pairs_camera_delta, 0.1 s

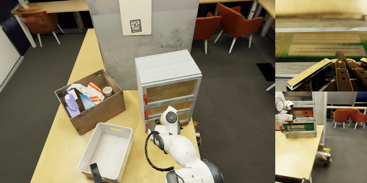R 183 220 1375, -2 22 98, -98 20 -7, 0. Camera 1389, -7 -67 -74

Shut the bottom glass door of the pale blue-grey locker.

position x=-3 y=-9 z=+1 rotation rx=+1.9 ry=-0.3 rz=+1.4
